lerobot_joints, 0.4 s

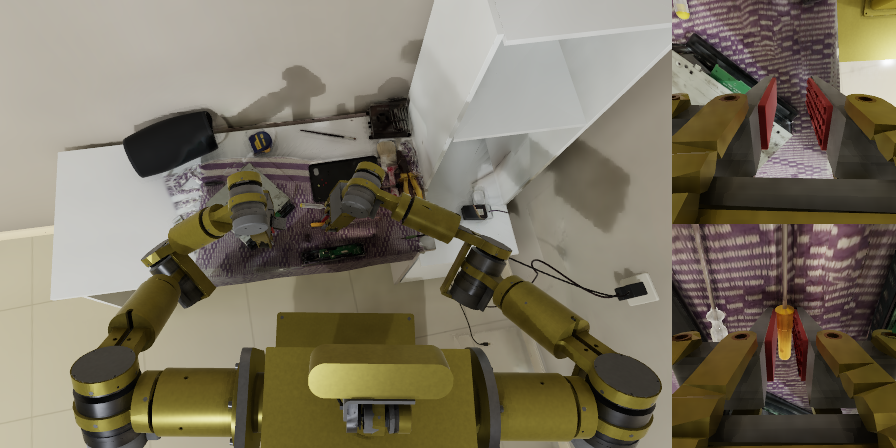R joints -45 115 -156 57 39 -82 -26, 444 73 18, -1 28 -96, -100 -7 -1, 12. L joints -128 -90 146 -113 -42 129 14, 378 216 110, 0 0 -100, -100 5 0, 22. Camera 50 51 1241, 30 0 -95, 1 -100 1
{"right_j1.pos": -44.9, "right_j2.pos": 114.8, "right_j3.pos": -156.0, "right_j4.pos": 56.7, "right_j5.pos": 38.7, "right_j6.pos": -81.8, "right_j7.pos": -25.8, "right_grip.pos": 14, "left_j1.pos": -128.4, "left_j2.pos": -90.1, "left_j3.pos": 145.7, "left_j4.pos": -113.5, "left_j5.pos": -41.8, "left_j6.pos": 129.0, "left_j7.pos": 14.4, "left_grip.pos": 27}

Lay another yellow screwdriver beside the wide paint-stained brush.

{"right_j1.pos": -44.4, "right_j2.pos": 109.9, "right_j3.pos": -154.2, "right_j4.pos": 64.6, "right_j5.pos": 40.1, "right_j6.pos": -86.7, "right_j7.pos": -25.0, "right_grip.pos": 9, "left_j1.pos": -128.4, "left_j2.pos": -90.1, "left_j3.pos": 145.7, "left_j4.pos": -113.5, "left_j5.pos": -41.8, "left_j6.pos": 129.0, "left_j7.pos": 14.4, "left_grip.pos": 29}
